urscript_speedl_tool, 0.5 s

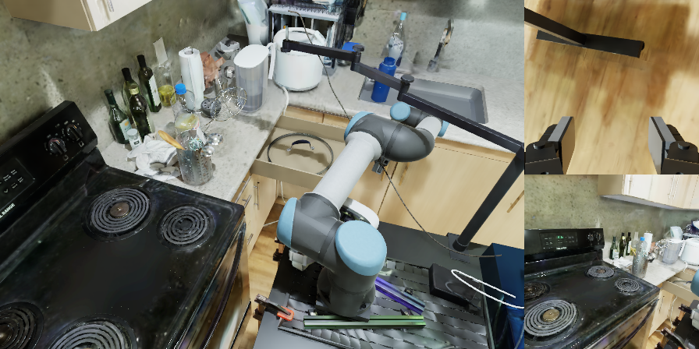R 512 1067 1100, -37 77 -53, -1 56 83, 45. Camera 1109, 0 71 71, 100 0 0

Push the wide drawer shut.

speedl(in_tool([0.093, 0.081, 0.043, -0.44, 0.80, -0.35]), a=5)
rq_move(120)
